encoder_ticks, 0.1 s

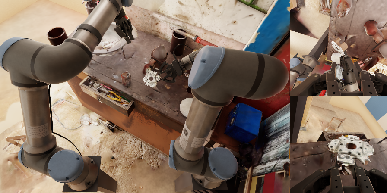R joints 75 -72 114 -102 -39 194, 499 -85 121, -10 83 -55, 73 44 53, 24. L joints 69 -57 54 -70 -122 -89, 606 66 314, -41 -41 -81, 89 -36 -27, 36. Camera -132 -8 929, 53 0 -85, -1 -100 -1
2905,1230,3348,882,1606,4254,24,2838,1395,2662,1255,663,1031,36

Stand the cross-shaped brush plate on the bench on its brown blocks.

2867,1313,3327,1018,1604,4379,0,2838,1395,2662,1255,663,1031,36
